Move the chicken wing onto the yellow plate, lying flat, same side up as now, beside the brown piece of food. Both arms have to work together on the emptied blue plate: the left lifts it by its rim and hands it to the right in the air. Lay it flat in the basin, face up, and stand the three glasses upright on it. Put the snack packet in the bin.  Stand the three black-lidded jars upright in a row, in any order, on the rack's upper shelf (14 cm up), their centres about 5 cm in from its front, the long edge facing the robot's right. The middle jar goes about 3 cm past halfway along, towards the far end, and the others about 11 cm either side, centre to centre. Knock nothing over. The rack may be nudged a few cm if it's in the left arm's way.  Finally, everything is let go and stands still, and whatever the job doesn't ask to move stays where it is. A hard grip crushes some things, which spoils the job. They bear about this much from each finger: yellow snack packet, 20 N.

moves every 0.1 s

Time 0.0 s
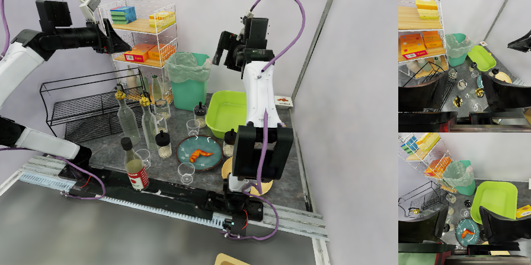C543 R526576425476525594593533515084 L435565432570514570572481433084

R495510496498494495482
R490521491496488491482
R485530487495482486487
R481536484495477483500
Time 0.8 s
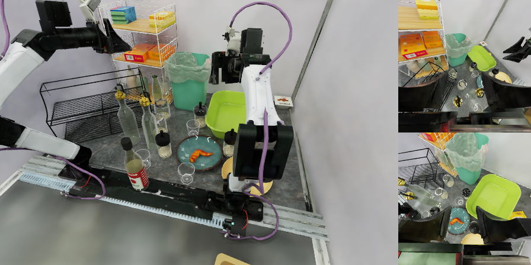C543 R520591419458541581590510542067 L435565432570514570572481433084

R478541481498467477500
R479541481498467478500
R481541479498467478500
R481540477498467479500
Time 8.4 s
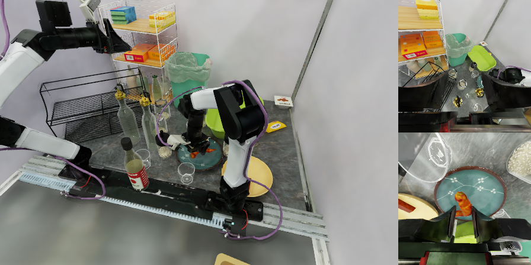C543 R502660389489598485433504574041 L435565432570514570572481433084

R497470506504501502500
R497479505504501502500
R497483506504501502500
R497484506504501502500
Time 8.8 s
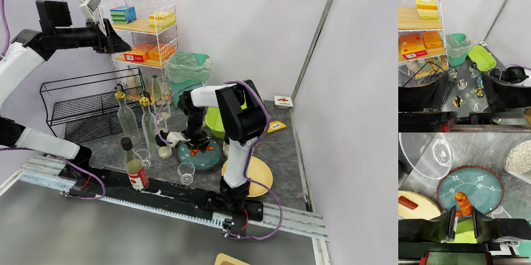C543 R502656389490598485433505574041 L435565432570514570572481433084

R497484507504501502500
R497484508505501502500
R496485508505501503500
R497487507504501502500
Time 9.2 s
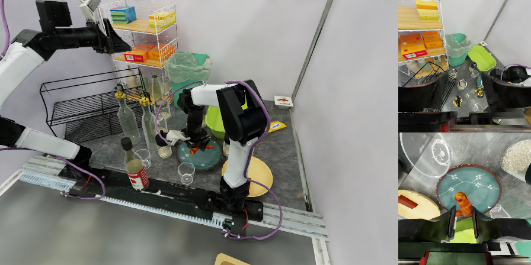C543 R502654390489598487433502574041 L435565432570514570572481433084

R498491504503501501500
R499496502
hold
hold
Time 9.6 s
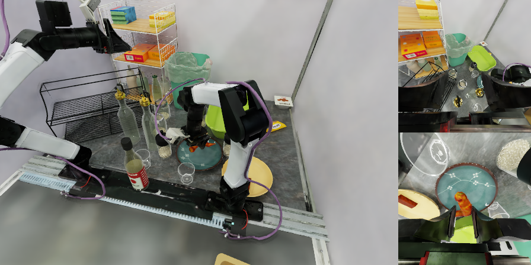C543 R501652390488599489434500575041 L435565432570514570572481433084

hold
hold
R510502490499506500500 L508510505500503504500
R519502480498512499500 L516520509500505508500
R533501471496516499500 L527534514499509512500
